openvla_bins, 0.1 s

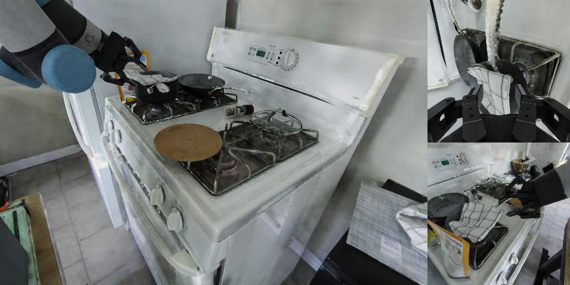R -237 -211 642, 39 22 90, -54 84 3, 46. Camera 341, 6 -84 -53

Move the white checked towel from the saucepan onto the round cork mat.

129 132 133 128 128 128 138
